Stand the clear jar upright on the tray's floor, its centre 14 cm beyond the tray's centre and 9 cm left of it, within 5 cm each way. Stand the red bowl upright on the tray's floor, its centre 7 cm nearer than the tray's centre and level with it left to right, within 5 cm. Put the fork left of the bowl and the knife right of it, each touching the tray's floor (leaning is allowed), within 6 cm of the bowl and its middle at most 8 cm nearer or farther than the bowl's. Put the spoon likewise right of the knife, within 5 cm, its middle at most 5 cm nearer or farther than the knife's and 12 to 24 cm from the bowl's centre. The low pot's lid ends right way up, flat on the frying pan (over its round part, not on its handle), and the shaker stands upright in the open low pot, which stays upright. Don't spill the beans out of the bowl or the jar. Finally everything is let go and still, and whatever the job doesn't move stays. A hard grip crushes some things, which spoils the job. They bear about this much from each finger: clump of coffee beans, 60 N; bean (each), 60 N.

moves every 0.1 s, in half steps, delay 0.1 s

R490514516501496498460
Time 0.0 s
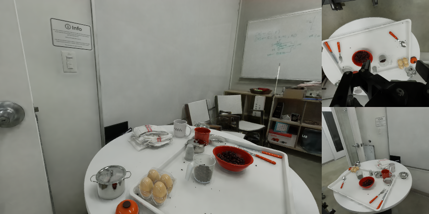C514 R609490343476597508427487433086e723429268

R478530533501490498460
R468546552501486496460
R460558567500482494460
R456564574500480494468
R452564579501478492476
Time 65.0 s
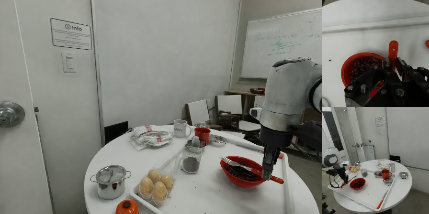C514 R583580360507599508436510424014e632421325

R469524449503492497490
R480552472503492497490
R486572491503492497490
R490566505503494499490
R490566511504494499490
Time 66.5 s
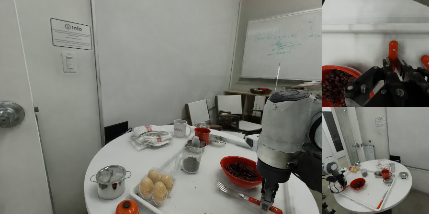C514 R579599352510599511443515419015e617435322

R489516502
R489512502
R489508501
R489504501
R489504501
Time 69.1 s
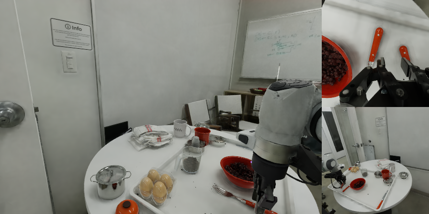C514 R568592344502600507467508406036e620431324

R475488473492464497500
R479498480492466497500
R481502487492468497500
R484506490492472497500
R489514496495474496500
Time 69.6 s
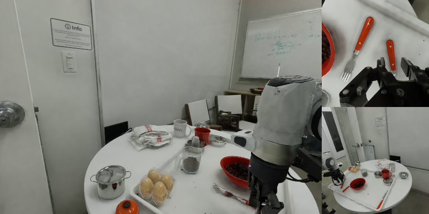C514 R563591337500600504485504401036e621431325

R494518500495476496500
R496522501495476496500
R496522501494478498500
R495520503494480498500
R497514503496484499500
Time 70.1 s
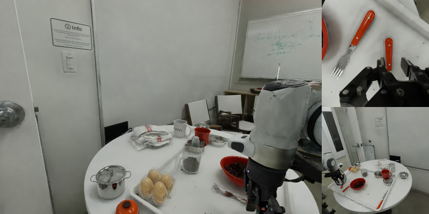C514 R562593336500600502497502400036e620433327

R496510505496488499500
R497504503496492499500
R497502503498494499500
R497502503498494499500
R499502504498494499500
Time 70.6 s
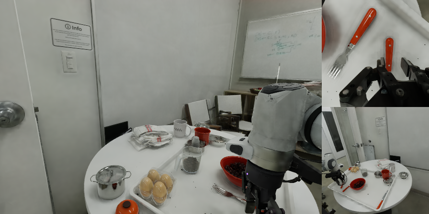C514 R561595336500600501501501400036e619434329

R499502504
R501502504
hold
hold
hold
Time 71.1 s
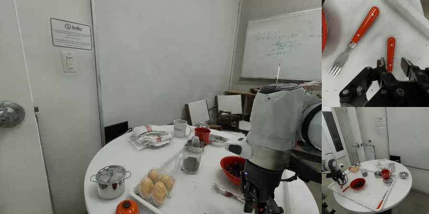C514 R561595337500600500503500400036e620435330

hold
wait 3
R502514501
R502530501
R502542501
R499548502
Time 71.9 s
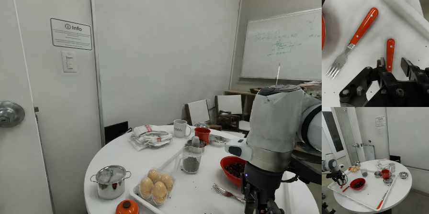C514 R562597336501600500503499400036e619435330

R494538504
R492526506
R492514506
R492506506
R492504506
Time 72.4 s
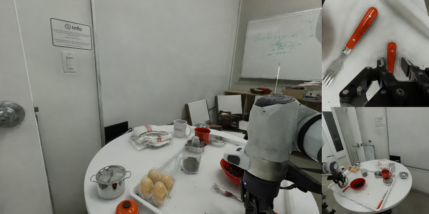C514 R562602336503600499503498400036e616440331

R492504504
R495504503
R497504501
R500504500500500500465
R502502501500502500465
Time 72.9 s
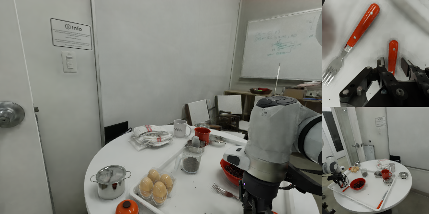C514 R561602336501600500504500400034e615440330

R500502500500502500468
R499500502500502500477
R500500500500502500485
R500500500500500500486
R500482500500500500486
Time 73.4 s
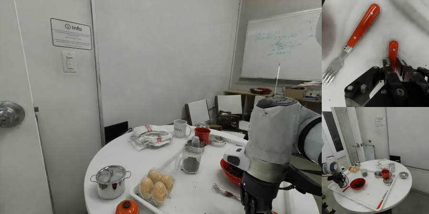C514 R561603337501600500504500400015e615440330

R500464500
R506434506
R511406512
R518416508
R527434503
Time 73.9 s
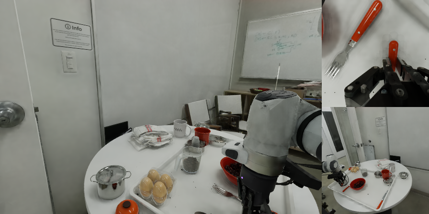C514 R559597338499600501503501400015e617437330

R529458495
R529476491497498495490
R527482490497496495490
R524484491497498497490
R517482493
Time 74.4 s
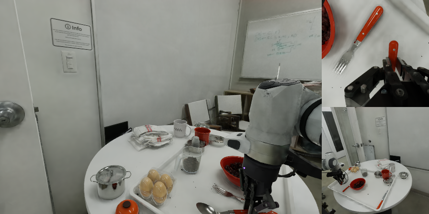C514 R561593339500600501502501400015e621433330

R511484498
R506490500
R502496501
hold
R498504499
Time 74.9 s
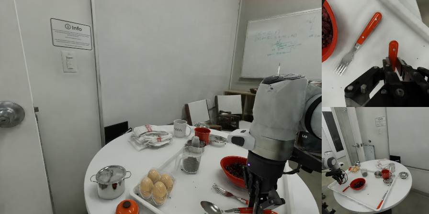C514 R563590338500600500503500400015e623431330

R496504499
R496504499
R496504501
R497504501
R497504501
R497504501
R497504501
R503486510500506500490
R509468518500514500490
R525456538500520500490
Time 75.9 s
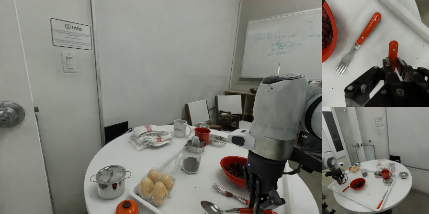C514 R563590339500600500502500400015e624430330

R543448555501522498490
R559452564501520498490
R568458567500518500490
R570468568500516500490
R571474566500514500490
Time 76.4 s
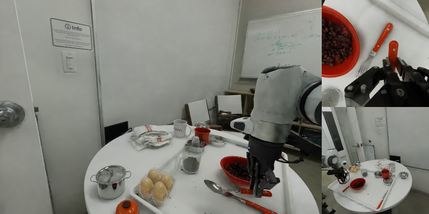C514 R569585350501600500489500401015e630426333

R567480565500512500490
R564482566502510501490
R564484568501512503490
R563486570501514503490
R564486572501514503490
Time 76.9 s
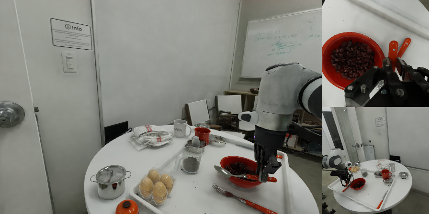C514 R581583363502600499480499402015e637424338

R562488574503514503490
R562488574503514503490
R560488573503514503490
R560488573503514503490
R559488575503514503490
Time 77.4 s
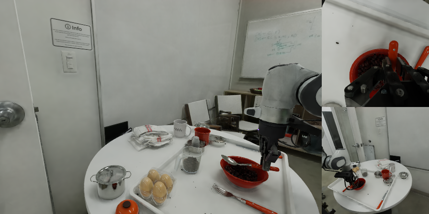C514 R593583377502600498471499404015e643423343

R559492575503514503490
R558494577503514503490
R556498578503514503490
R553504579504514501490
R551514581504516501490
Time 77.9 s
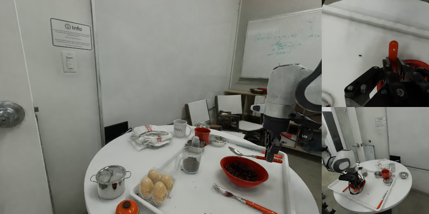C514 R605582390501600498462499408015e648423348

R547526579504518501490
R542546575502520501490
R538558570502520501490
R522554554503514503490
R511558542503512503490
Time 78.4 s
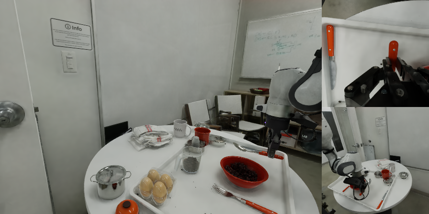C514 R615587402501600498451499413015e651426354

R506556534503512503490
R503554528504512501490
R501548528504510501490
R498542525504510501490
R497536522504508501490
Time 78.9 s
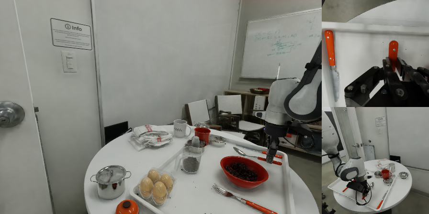C514 R617595405501600498446499416015e649433360

R495530520504508501490
R496526518504508499490
R497526516504508499490
R497526516506506500490
R495524515506506500490
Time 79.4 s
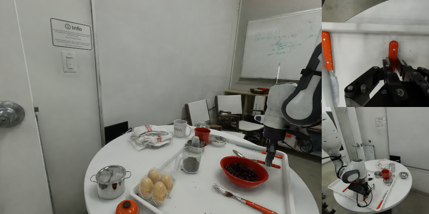C514 R617599406501600497445498417015e648436363

R496520513504506499490
R494514513504506499490
R493510515504504499490
R494506513504504499490
R494506513504504499490
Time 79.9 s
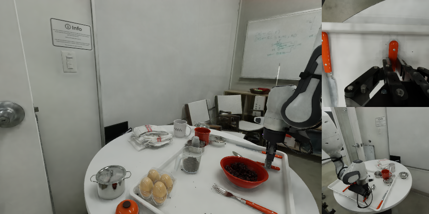C514 R617601406500600498445498417015e647438364

R494506511504504499490
R497506509504504499490
R497506508
R499504504
hold
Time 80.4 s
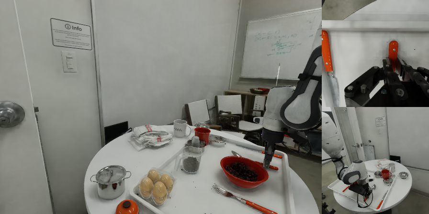C514 R617602407501600499443500418015e646439364

hold
hold
hold
hold
hold
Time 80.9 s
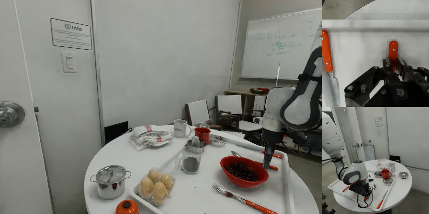C514 R617602408501600500443500418015e646439364

R503498499500500500514
R502496501500500500512
R502496501500500500512
R501496498
R502476501503500499500
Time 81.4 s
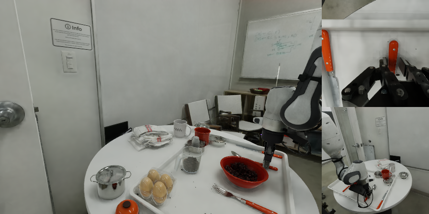C514 R617602408501600500443500418027e645439363

R502456501506500496500
R513442519516500491489
R522436529522500484489
R532446543525500481492
R540460551525500481500
